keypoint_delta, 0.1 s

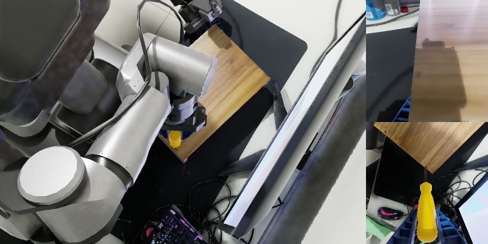R -17 938 151, -1 97 -23, 100 -1 -6, 27. L 104 1193 453, 61 45 -65, -73 1 -68, 13. Camera 1209, 0 98 19, 100 0 0

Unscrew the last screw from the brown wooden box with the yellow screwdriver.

R511499497513500507457500498 L500500500509500509490500491
